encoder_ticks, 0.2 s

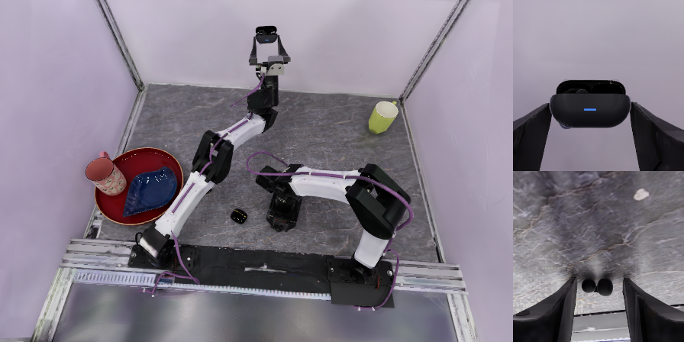R joints 54 102 60 -49 0 68, 131 -58 13, -1 -1 -100, -22 -97 2, 40. L joints -33 161 142 76 -25 33, 607 23 349, 65 10 75, 13 -99 2, 68. Camera -191 6 919, 50 3 -87, 7 -100 1
2664,3207,2727,1488,2054,2825,40,1671,3879,3666,2907,1759,2419,68

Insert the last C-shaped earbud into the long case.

2666,3195,2730,1487,2054,2826,42,1671,3879,3666,2907,1759,2419,27
